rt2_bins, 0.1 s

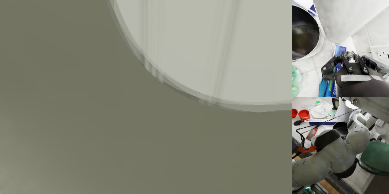R 757 -61 90, 30 32 -90, 93 -30 21, 32. Camera -1058 1280 964, 31 -78 -54, -93 -37 0

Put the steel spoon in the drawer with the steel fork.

0 127 128 128 127 129 128 255
